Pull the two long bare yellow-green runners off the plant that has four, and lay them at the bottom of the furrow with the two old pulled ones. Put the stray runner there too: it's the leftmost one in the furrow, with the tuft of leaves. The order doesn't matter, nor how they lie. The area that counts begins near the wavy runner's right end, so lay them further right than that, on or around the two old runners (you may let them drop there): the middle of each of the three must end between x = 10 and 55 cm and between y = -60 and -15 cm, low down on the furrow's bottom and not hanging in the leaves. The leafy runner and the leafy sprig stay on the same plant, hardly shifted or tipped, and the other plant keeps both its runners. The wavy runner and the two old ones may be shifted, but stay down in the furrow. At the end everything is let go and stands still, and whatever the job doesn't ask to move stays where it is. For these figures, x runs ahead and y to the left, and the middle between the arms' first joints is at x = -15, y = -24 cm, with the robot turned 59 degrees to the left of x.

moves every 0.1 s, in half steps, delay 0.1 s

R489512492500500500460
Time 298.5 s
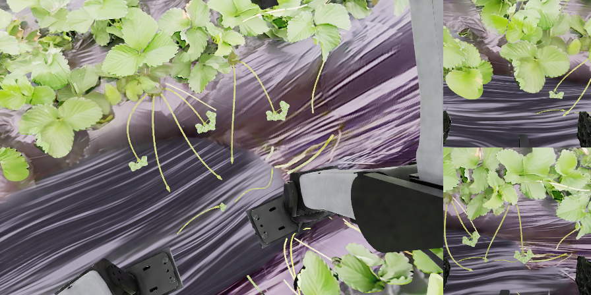C571 R518580339478587543590501543094 L412582292481589541590499543094

R475526484498500499460
R459540471498498499461
R453540466503502499481
R468522476506506501490
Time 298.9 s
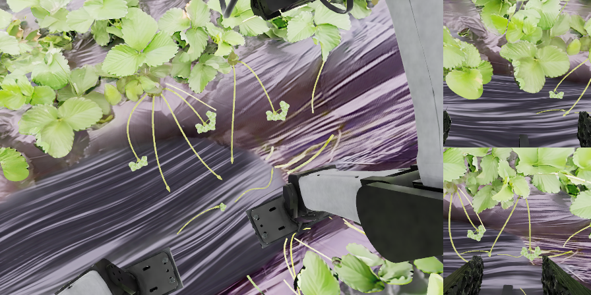C571 R512588334478590537588502548036 L412582292481589541590499543094

R467522480508510502500
R464528483508510502500
R456540476506508501500
R452542474505508503500
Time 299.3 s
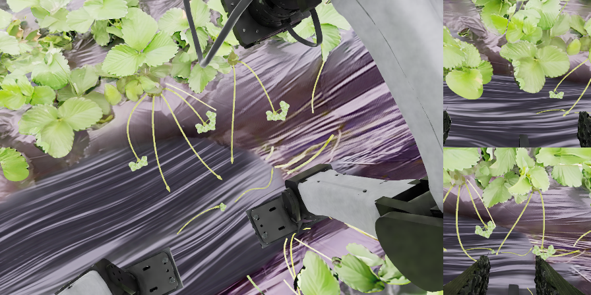C571 R504595328478591536587501550036 L412582292481589541590499543094

R454540480507512504500
R451542481507512504500
R468524492507512504500
R468524492507512504500
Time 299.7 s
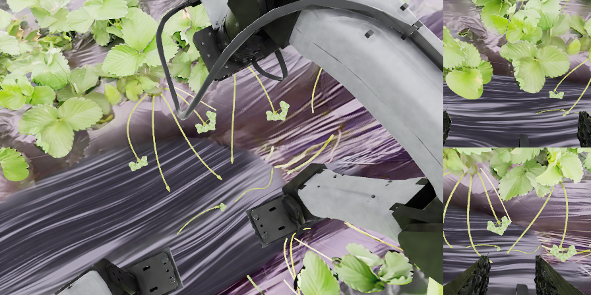C571 R496604322479592535586500551036 L412582292481589541590499543094

R463530489506512506500
R454548480505510503500
R465534488505510503500
R464534495505512503500
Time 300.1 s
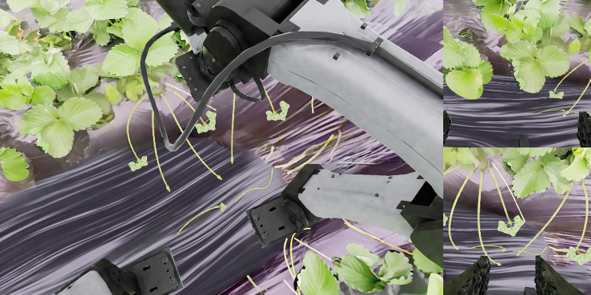C571 R491610319479591535586500551036 L412582292481589541590499543094

R459542496505512503500
R452560488502508501500
R464544492502508501500
R464542499504510502500
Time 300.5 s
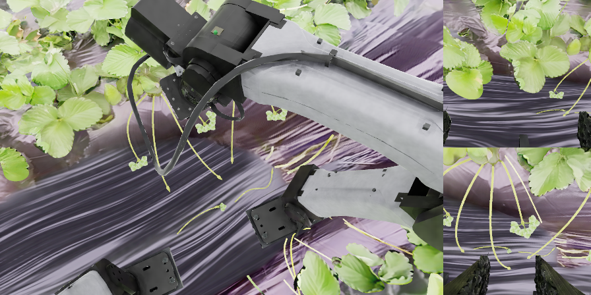C571 R484619315481592534586499551036 L412582292481589541590499543094

R459546501505510503500
R453564495504506502500
R467548498504506502500
R470548513505508503500
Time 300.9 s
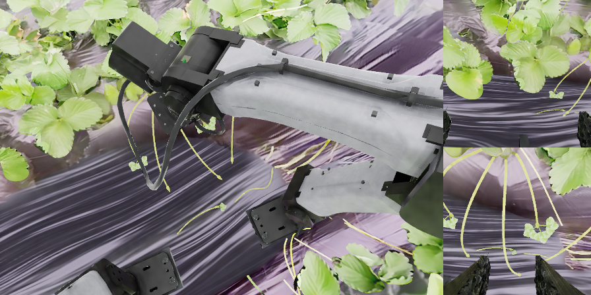C571 R478628313482593533586499551036 L412582292481589541590499543094

R471552525506508506500
R470574527505506503500
R474582531504506502500
R473572538504506505500
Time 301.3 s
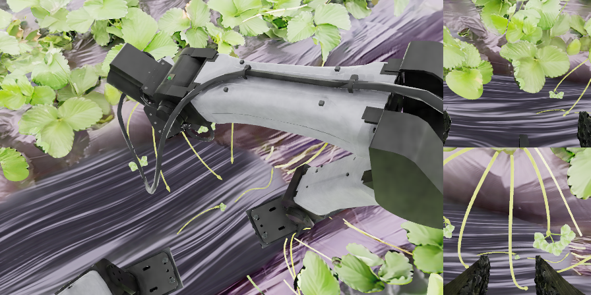C571 R474640315483593533587498550036 L412582292481589541590499543094

R472558539506504506500
R480534533506504506500
R484528525506502506500
R488528523504500505500
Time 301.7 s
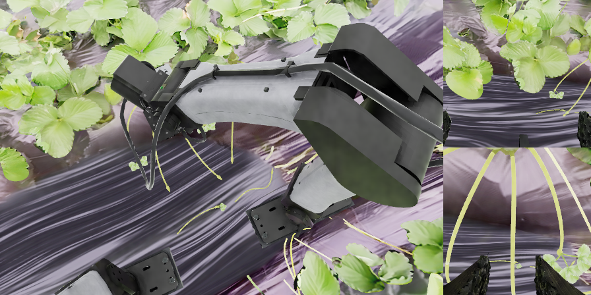C571 R471647318482592535588499548036 L412582292481589541590499543094

R493534521
R497534519
R497526514
R496522512
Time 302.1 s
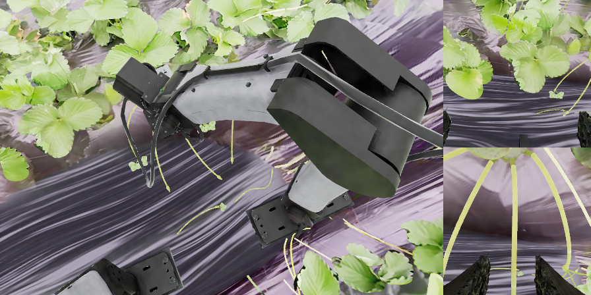C571 R470651321481591536588499548036 L412582292481589541590499543094

R499522511
R500524509
R502524508
R501522507
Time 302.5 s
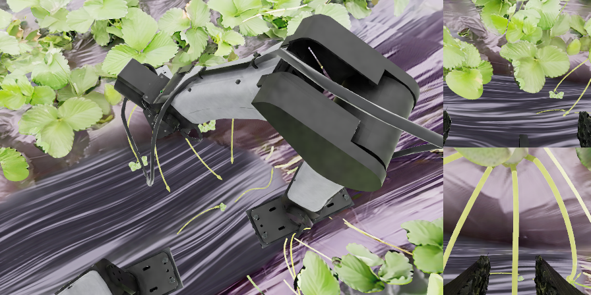C571 R469654322480591537588500548036 L412582292481589541590499543094

R502518505
R504514502
R504510500
R504510500
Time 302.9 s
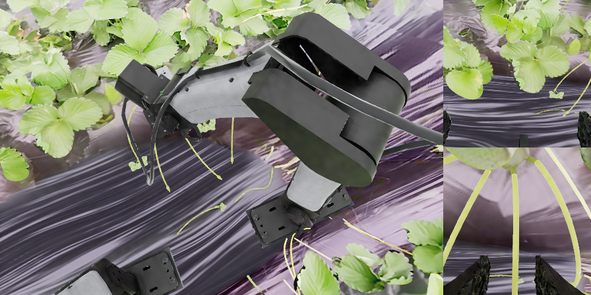C571 R468655323480591537588500548036 L412582292481589541590499543094

R505510498
R507510499
R507508499
R504506500
hold
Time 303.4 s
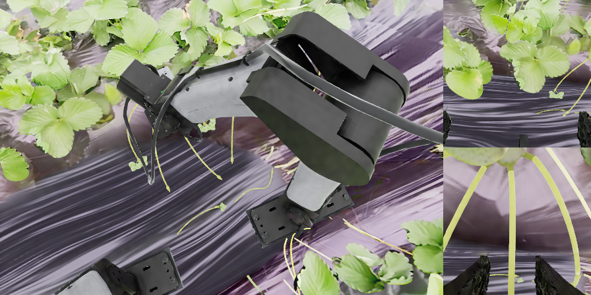C571 R469656323481591536588500548036 L412582292481589541590499543094

hold
hold
hold
R500498500500500500464
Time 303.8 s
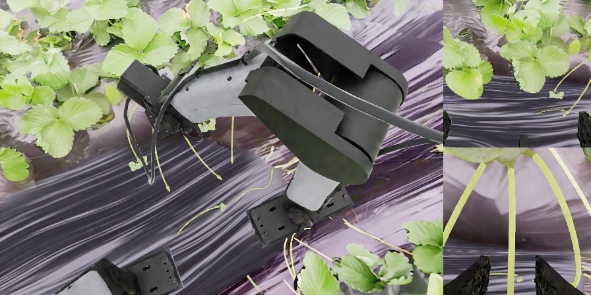C571 R469656323481591536588499548036 L412582292481589541590499543094

R500498500500500500464
R500498500500500500487
hold
hold
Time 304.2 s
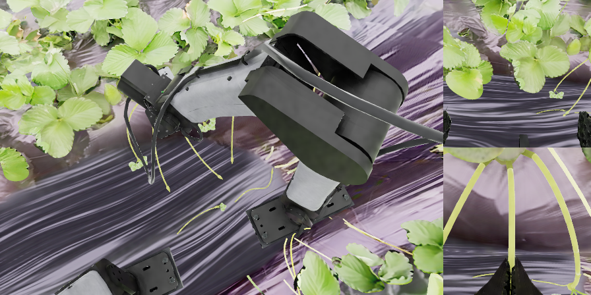C571 R469656323481591536588499548002 L412582292481589541590499543094

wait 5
R505496491
R509492482
R514490474
R521486470
R523480460
R526478455
R531462455498508499498
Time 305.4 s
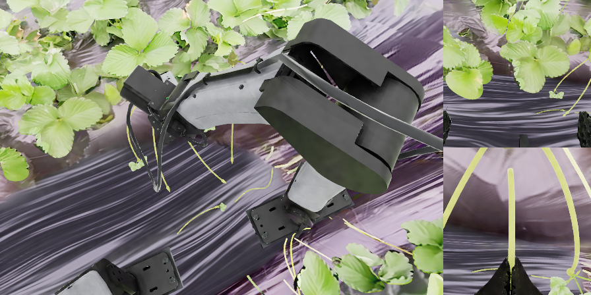C571 R471655319480591535587500550002 L412582292481589541590499543094

R535448460496514495498
R538430471490520493498
R535416480488524489498
R527412492488524489498
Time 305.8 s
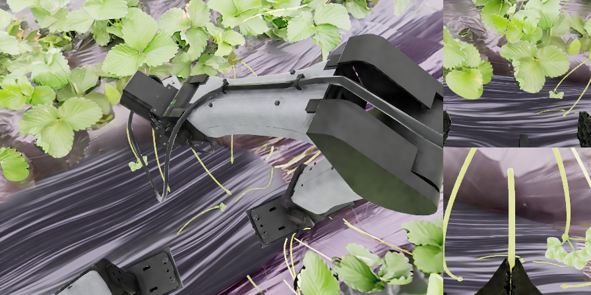C571 R475646313483593532589501546002 L412582292481589541590499543094

R527416492487524491498
R529448488490518490498
R531472489491514491498
R525486491494510494498
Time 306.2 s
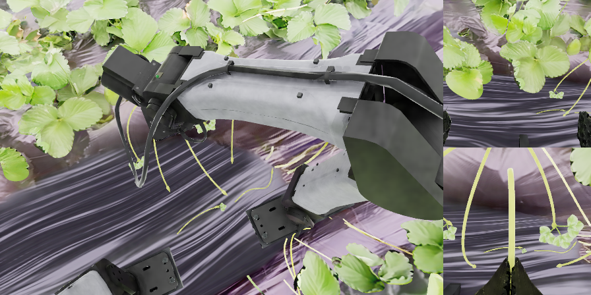C571 R475638313487595530591500540002 L412582292481589541590499543094

R516484495496508498498
R508482498499506502498
R504482500501506503498
R502482501
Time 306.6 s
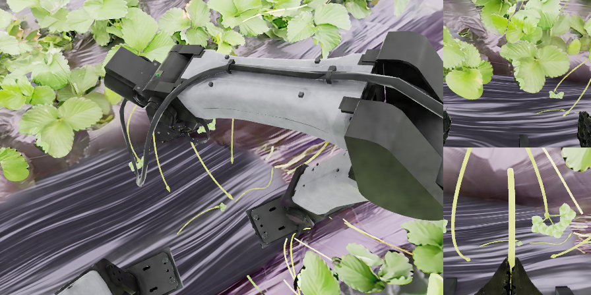C571 R477638312490596528592498539002 L412582292481589541590499543094

R499486502
R499492502
hold
hold
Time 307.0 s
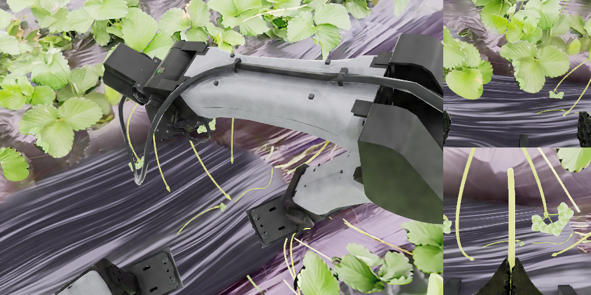C571 R477636312489595528593500537002 L412582292481589541590499543094

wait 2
R510498507500506500498
R522496514498512499498
R538494523496522498498
R548492526496528498498
R558490527494536499498
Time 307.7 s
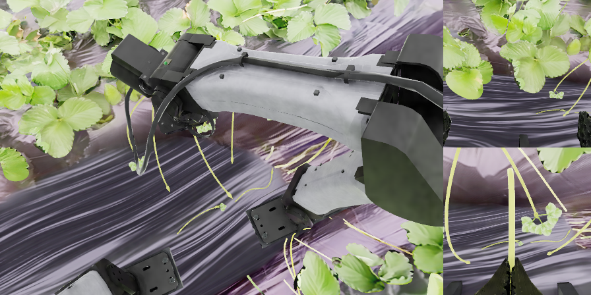C571 R482635316493596528596499527002 L412582292481589541590499543094

R567488527494542499498
R578488528492546498498
R581490527491546500498
R556494514492532498498
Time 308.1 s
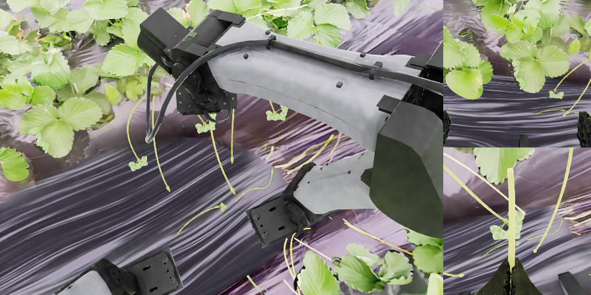C571 R494633323500596527600500502002 L412582292481589541590499543094

R555496511491530500498
R561496512491534500498
R552496510493528501498
R560494512493530501498
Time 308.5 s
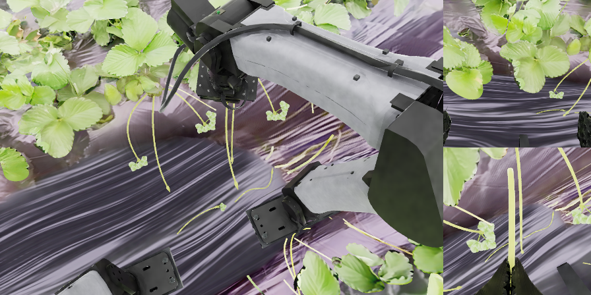C571 R502632326504597525599499486002 L412582292481589541590499543094

R562494511492532502498
R554496509492528502498
R561496510492530502498
R562498506492530502498
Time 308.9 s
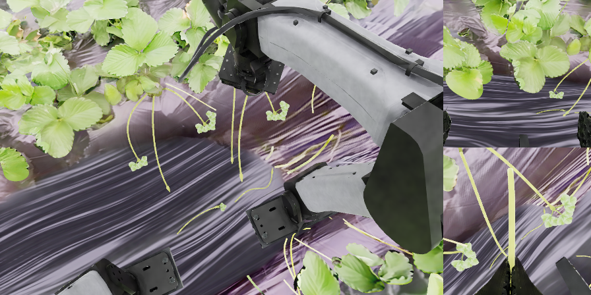C571 R513631330508597522595499468002 L412582292481589541590499543094

R558498506494526503498
R563498504494526503498
R566498504494526503498
R565498505494524503498
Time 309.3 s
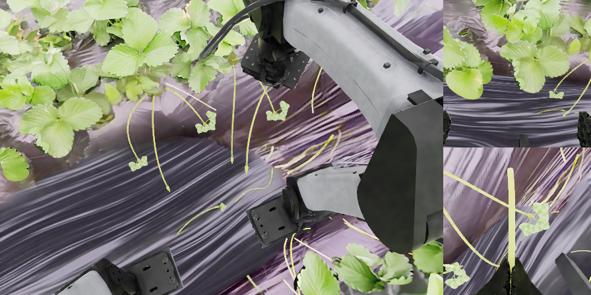C571 R524630332511598518587500450002 L412582292481589541590499543094

R569498503494522503498
R570500501493520505498
R577504500493522505498
R578508499491522504498
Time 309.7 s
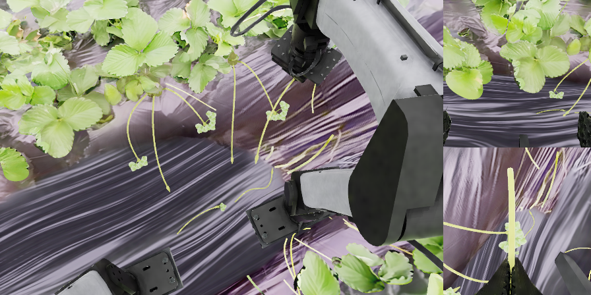C571 R540629334513598515574501432002 L412582292481589541590499543094

R576516498491518504498
R576522498490518506498
R551522498490510506498
R548530503492508507498
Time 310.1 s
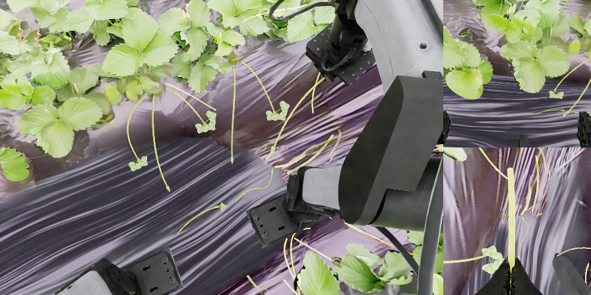C571 R554629333514598510561500421002 L412582292481589541590499543094

R551538507494510506498
R566548508496516507498
R552542510497510505498
R540556510499506506498
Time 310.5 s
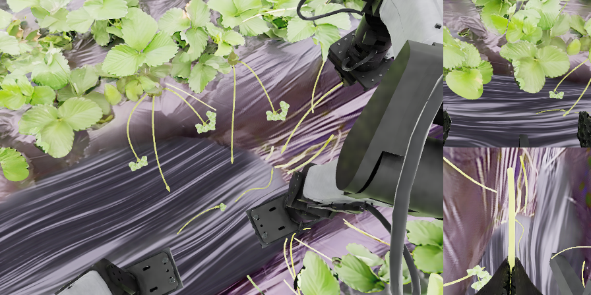C571 R564633332513599506551499414002 L412582292481589541590499543094

R532572508498504508498
R538590502495508509498
R526578498495504509498
R513584498496500507498
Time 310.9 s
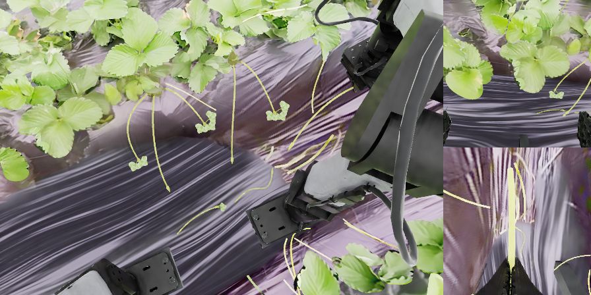C571 R570640333511599504546499411002 L412582292481589541590499543094

R505590498498498508498
R504610493497498510498
R502590492497498510498
R499588497500496509498
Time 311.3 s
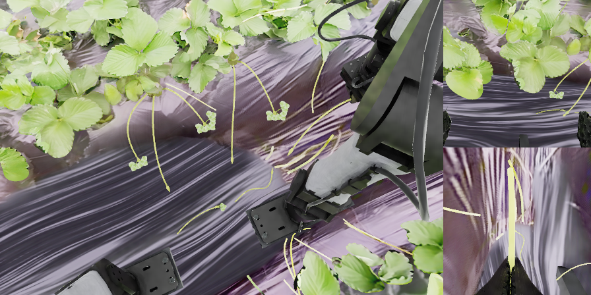C571 R572651331509600502543498410002 L412582292481589541590499543094

R499590502501496507498
R496610495498496508498
R491590491498496508498
R494588494501496507498
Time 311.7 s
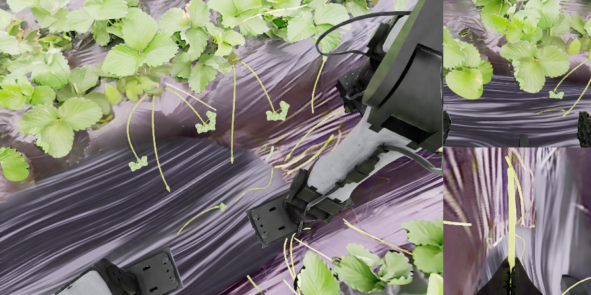C571 R573663331506600501542498409002 L412582292481589541590499543094

R496590498502496505498
R495608493498496508498
R489588487498494508498
R490586490500494509498
